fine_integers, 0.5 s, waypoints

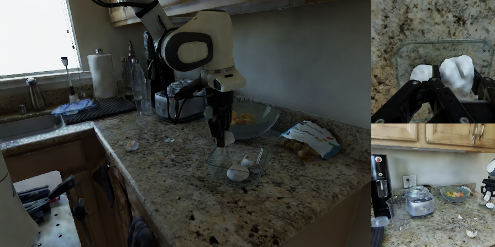R 551 -32 106, 7 -1 -100, 87 49 6, 40. Camera 118 -491 405, 52 78 -36, 82 -57 -6
55100,-3236,10588,15574,26514,456,4036

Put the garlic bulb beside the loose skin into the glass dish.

56434,-3643,5293,15947,25980,616,91
